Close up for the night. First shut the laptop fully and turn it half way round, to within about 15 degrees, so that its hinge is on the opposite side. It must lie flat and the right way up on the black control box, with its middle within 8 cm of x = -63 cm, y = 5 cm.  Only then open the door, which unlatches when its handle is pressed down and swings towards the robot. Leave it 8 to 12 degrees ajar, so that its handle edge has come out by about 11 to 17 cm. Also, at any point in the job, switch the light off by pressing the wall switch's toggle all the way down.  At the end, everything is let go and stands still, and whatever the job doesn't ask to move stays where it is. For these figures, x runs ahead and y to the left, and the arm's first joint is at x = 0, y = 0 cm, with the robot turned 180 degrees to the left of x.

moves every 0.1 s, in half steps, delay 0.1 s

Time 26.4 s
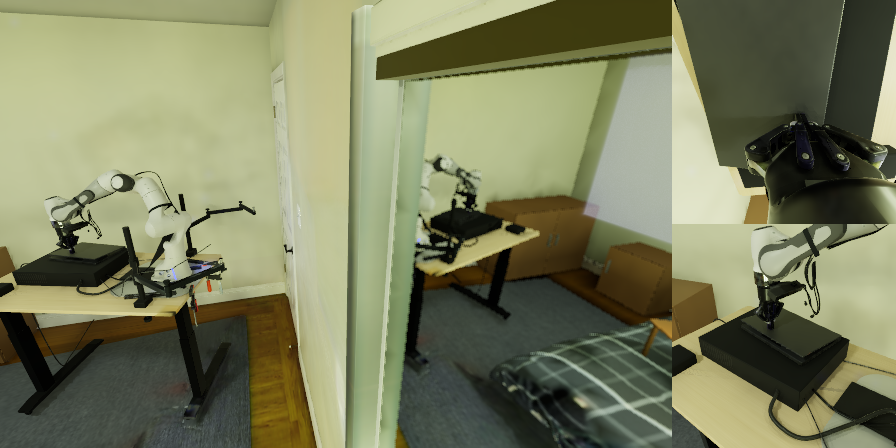C522 R091720683504600499484500401000e201613692

R495522490502502507500
R495520490502502507500
R495520490502502507500e503508521
R495522490502502507500e502510523
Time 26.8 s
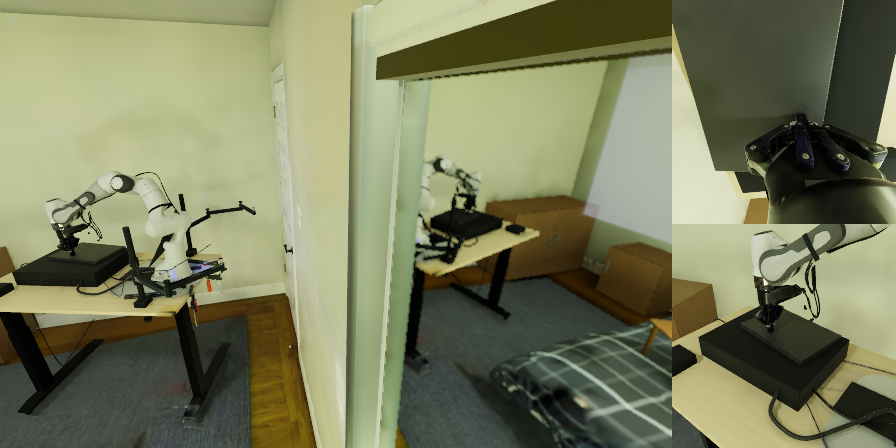C522 R091723683503600500484501401000e200614693

R496524489499502507500
R498526490499502507500
R499524489499502504500
R499524489
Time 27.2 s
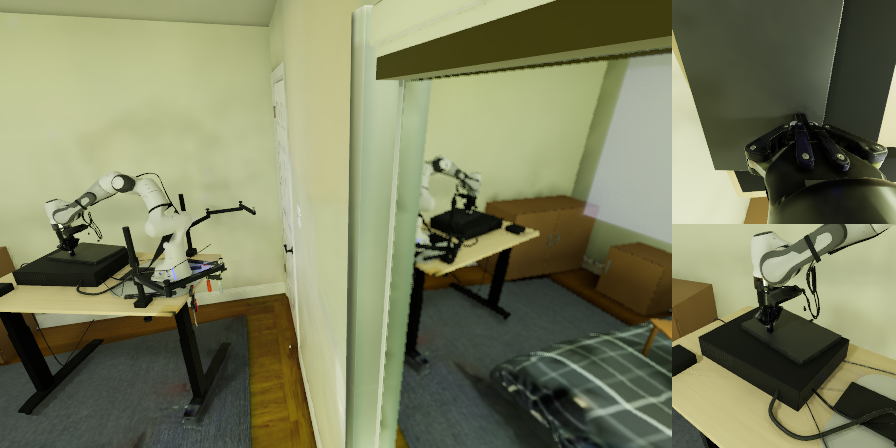C522 R090723683503600500484501401000e200615694

R499524489
R499524489
R499524489
R499524489
R499524489
R499524489
R499524489
R499524489
R499524489
R499524489
R499524489
R494498482500502506540
R490472475500502506540
R519466469502510504540
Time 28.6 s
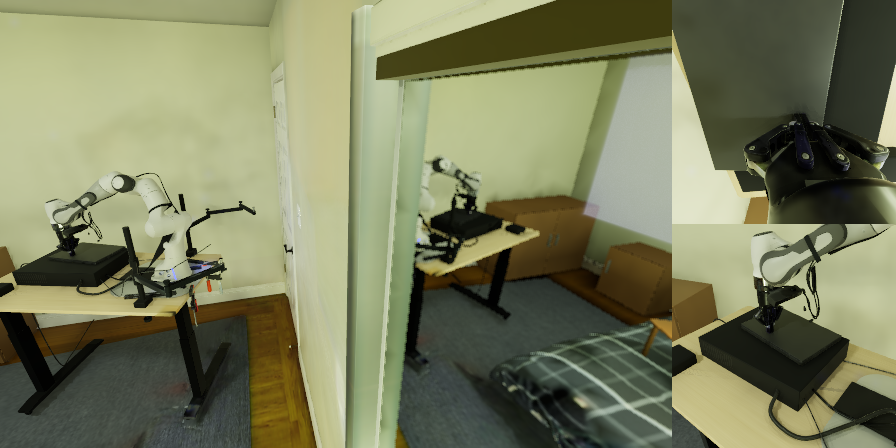C522 R090723682502600500484500401012e201614694

R548460465505520504540
R567462471506522502540
R591470473507526501540
R606480472509528502540
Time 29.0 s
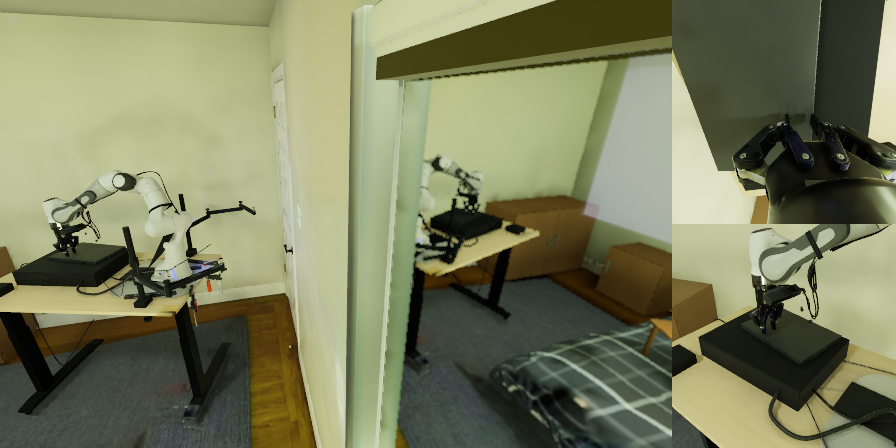C522 R095719678503600501475502403046e204610692

R608488471509530502538
R615492469510532503530
R617494471509532505521
R614494471509532505512
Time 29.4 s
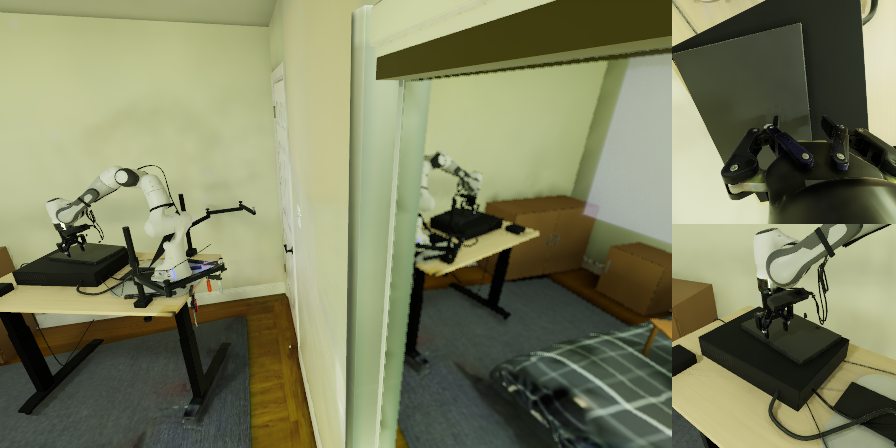C522 R108718673505600504462506408080e211602688

R617494474509532505500
R617494474512532505500
R613494475512532505500
R613496475512532505500
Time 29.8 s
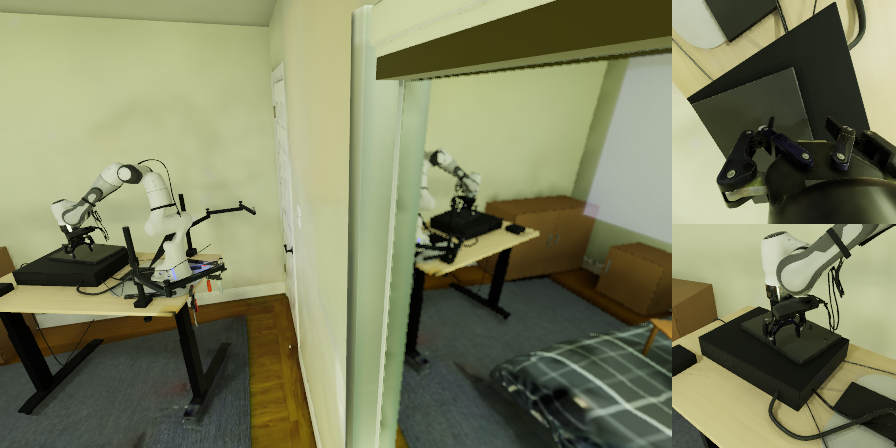C522 R120719670507600506450509414084e219595683

R613500478510532506500
R609502480510530506500
R590520490510524506500
R568534497510518506500
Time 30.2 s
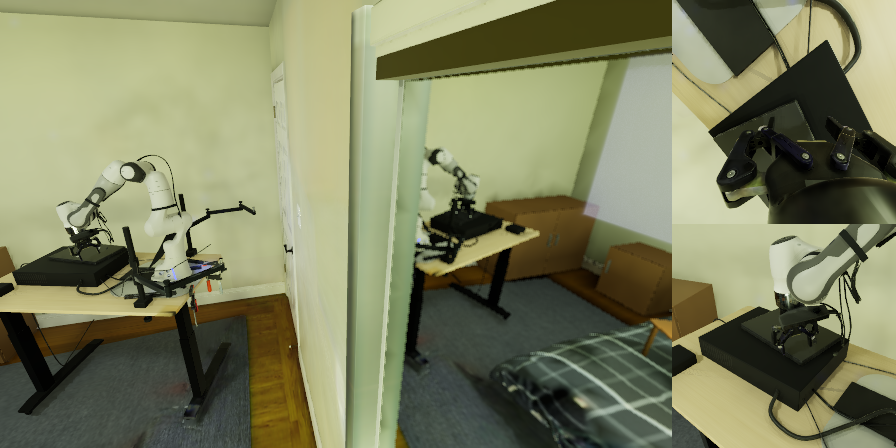C522 R134719665509599508439512422084e227590677

R544530501506514508500
R526536504505508507500
R513536506505504507500
R506536508505502507500
